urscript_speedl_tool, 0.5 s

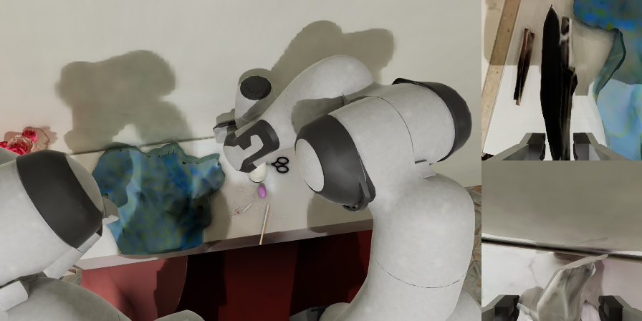R 24 891 533, -3 99 15, 97 -1 25, 61. L -404 896 247, 0 100 1, 93 0 38, 22. Camera 947, 0 89 45, 100 0 0

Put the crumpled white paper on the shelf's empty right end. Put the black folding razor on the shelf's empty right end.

speedl(in_tool([0.001, -0.001, 0.000, 0.00, 0.00, 0.00]), a=5) # right
rq_move(68) # right
speedl(in_tool([0.001, 0.001, 0.001, 0.00, 0.00, 0.00]), a=5) # left
rq_move(197) # left
